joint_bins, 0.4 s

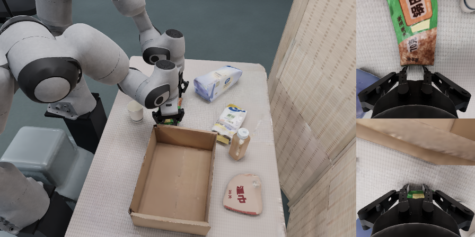R joints 27 34 16 -115 -17 148 86, 438 167 23, 1 1 -100, -97 -25 -1, 40. L joints 13 17 2 -146 -3 162 69, 437 368 21, 0 0 -100, -99 11 0, 40. Camera 562 -532 884, -8 65 -76, 99 12 0

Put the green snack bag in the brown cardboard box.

129 129 128 130 128 127 129 120 126 128 128 127 128 128 126 121
